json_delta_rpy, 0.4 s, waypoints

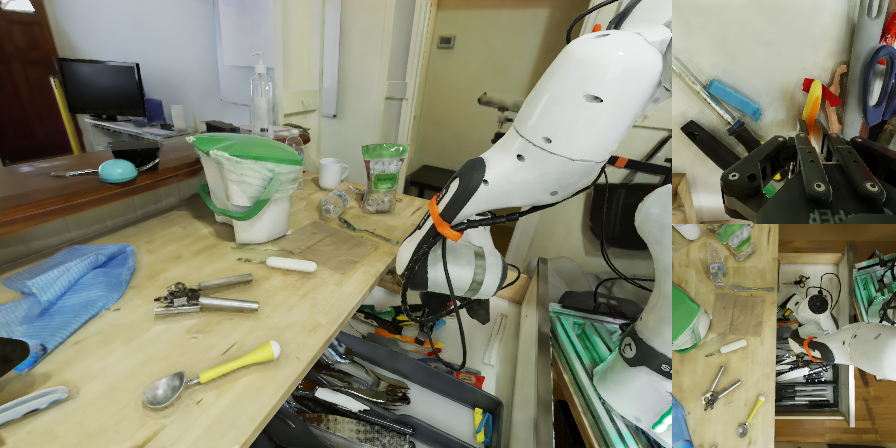R 387 -83 -168, 10 -1 -99, 16 99 1, 15. Camera 470 524 410, 20 -87 -45, -97 -25 5

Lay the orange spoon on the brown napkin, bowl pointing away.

{"arm": {"position": {"x": 2.3, "y": -3.6, "z": -4.4}, "rotation": {"roll": -0.5, "pitch": 0.2, "yaw": 0.2}, "grip": 0.00}}
